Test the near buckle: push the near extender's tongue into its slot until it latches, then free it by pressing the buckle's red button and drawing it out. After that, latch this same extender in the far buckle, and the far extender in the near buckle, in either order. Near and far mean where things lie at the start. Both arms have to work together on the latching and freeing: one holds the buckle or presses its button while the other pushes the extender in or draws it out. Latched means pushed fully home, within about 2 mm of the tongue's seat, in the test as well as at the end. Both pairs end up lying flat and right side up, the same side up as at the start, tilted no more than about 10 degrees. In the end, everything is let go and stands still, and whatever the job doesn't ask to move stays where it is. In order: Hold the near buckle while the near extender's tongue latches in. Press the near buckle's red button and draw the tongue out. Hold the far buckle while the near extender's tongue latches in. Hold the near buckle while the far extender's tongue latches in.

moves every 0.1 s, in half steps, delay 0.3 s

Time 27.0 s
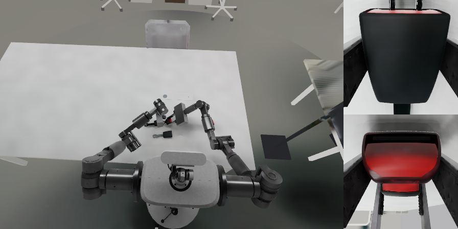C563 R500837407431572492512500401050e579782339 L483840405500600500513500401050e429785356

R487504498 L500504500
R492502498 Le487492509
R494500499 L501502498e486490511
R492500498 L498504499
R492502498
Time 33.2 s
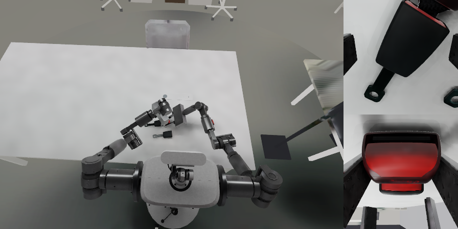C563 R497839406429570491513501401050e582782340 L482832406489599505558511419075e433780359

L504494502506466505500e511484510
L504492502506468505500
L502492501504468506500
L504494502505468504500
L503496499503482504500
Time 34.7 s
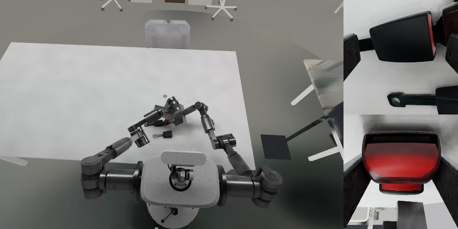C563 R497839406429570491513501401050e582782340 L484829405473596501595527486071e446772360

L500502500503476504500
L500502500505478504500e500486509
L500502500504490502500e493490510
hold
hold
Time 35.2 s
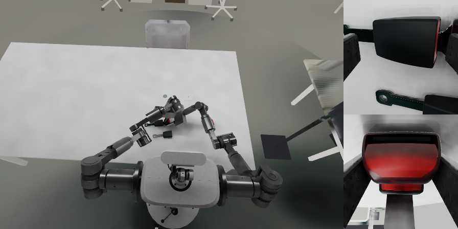C563 R497839406429570491513501401050e583782341 L484830405469595497595531508071e449770360

hold
hold
L496502494498502499500
L490504489
L493504492500502500500
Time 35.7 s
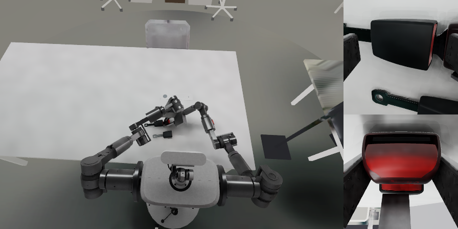C563 R497839406429570491513501401050e583782341 L484830405469595497595531511071e448769361

L497504496
L498506499
L496510498e490496506
L496512500e490496506
L496512500
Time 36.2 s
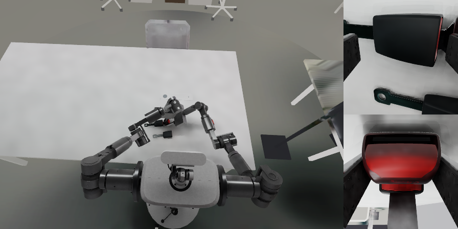C563 R497839406429570491513501401050e583782341 L483831404470595497595530509071e447771361

L498508499
L498508499
L497508501
L497508501
L498506499
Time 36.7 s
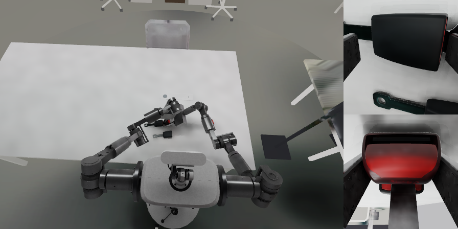C563 R497839406429570491513501401050e583782341 L482833404470595497595531509071e445771361

L498504499
L498506499
L498506499
L498504499
L500504500
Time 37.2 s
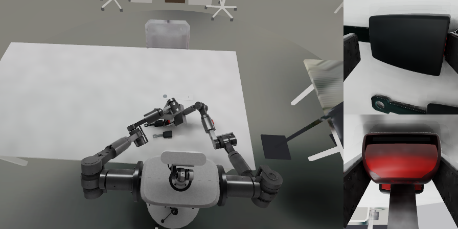C563 R497839406429570491513501401050e583782341 L482835404470595497595530510071e445772361

R503500499 L499504502500502500493
L499502502500502500493
R502500501 L500502500500500500486
R504500502 L498502499499500502486
R506500501 L498502499499500502486
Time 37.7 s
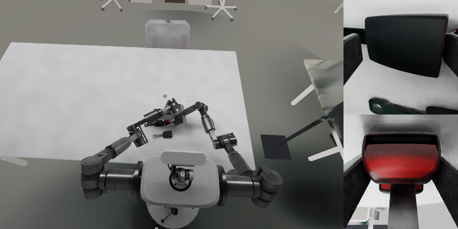C563 R497839406429570491513501401050e583783341 L482836404470595498595530509066e444772361

R504500500 L500502500500500500486
R504502500 L500504500500500500486
R503502499 L500504500500500500486
L500502500500500500488
R503500499 L500504500500500500493
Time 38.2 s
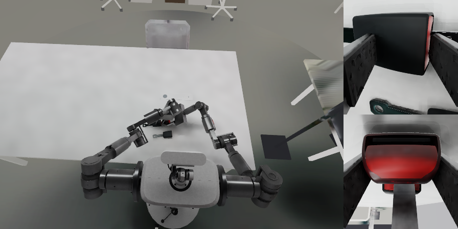C563 R498839407429570492513501401050e584783341 L482837404470595497595531509040e444772361

R504500500e512504503 L501506498
Re512502503 L501504498
hold
hold
hold
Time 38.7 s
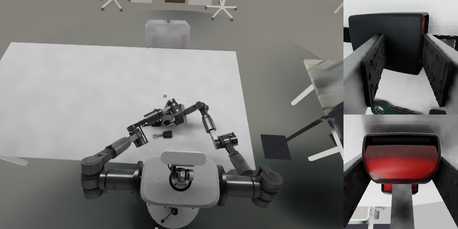C563 R498839406428569491513501401050e585783341 L481837404469595498595531509028e444772361

hold
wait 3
R509500500
R520500501
R523502502
R523500502
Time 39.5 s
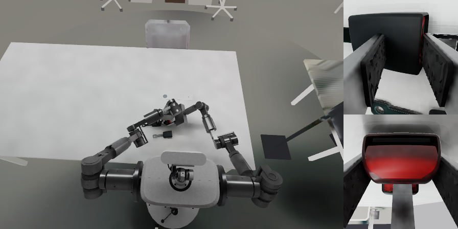C563 R499839406428569491513501401050e586783341 L481837404469595498595531509028e444773361

R521498503 L502500501500500500514
R517498502 L502498501500500500514
R513494502 L500490500498500499510
R509492500 L500480500500500500506
R504494500 L500486500
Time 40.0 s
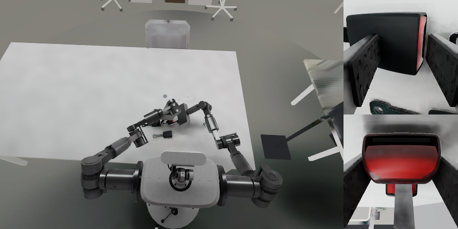C563 R505839407429570492513501401050e589784341 L481837404469595498595531509039e444773361

R506492501499500497490 L502486501497510496540
R508488502 L502480501495518493540
R508486502 L499476502495520491527
R506486501501500498490 L500478500495522491507
R506486501 L500478500495522493500
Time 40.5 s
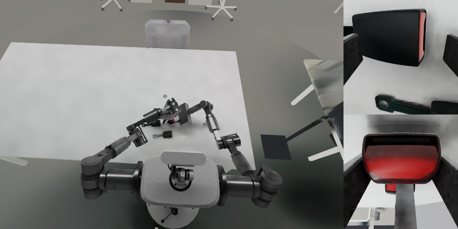C563 R507837407429570491513500401050e590785341 L482834403471596498596529504077e443772362

R506486501502500496490 L501476503495522493500
R506486501 L501476503497522492500
R504486500 L500476500497520492500
R502492501 L500488500497510496500
hold
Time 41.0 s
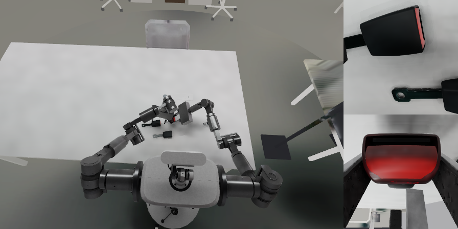C563 R508833408430571492512501401050e591785341 L482828403477597498596522484094e438771364

hold
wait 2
L503500499498504499500e500502500
L508504493497512496500e499506497
L514508485497524496500e499514493
L519510478495536496500e503518488
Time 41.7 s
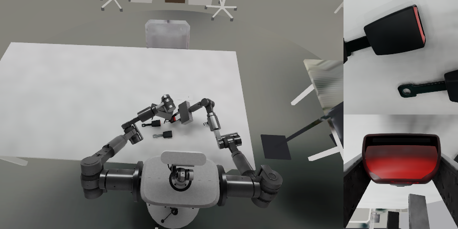C563 R509831408431572492513501401050e591784342 L481825403480598498595519475094e436771364

L525514472495542493500e505522485
L529516467493548492500e504526482
L532516462493554492500e507526481
L535514459495556491500e506528478
L534514457495556491500e507530477
